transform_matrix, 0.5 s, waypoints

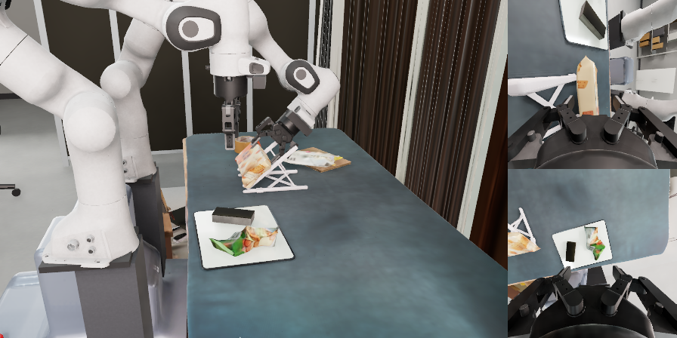R 311 -261 274, 0 -1 -100, -17 -99 1, 85. L 431 92 116, -71 -11 -70, -71 4 71, 80. Camera 249 -1242 591, 11 92 -37, 99 -12 -1
right matrix: 0.986 -0.169 0.000 0.311 -0.169 -0.986 -0.006 -0.261 0.001 0.006 -1.000 0.274; gripper: 0.085
left matrix: 0.050 -0.705 -0.707 0.431 -0.993 0.041 -0.111 0.092 0.107 0.708 -0.698 0.116; gripper: 0.080

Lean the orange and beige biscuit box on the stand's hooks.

right matrix: 0.987 -0.161 -0.004 0.311 -0.161 -0.987 -0.002 -0.261 -0.003 0.003 -1.000 0.275
left matrix: 0.047 -0.705 -0.708 0.462 -0.993 0.041 -0.107 0.098 0.104 0.708 -0.698 0.186
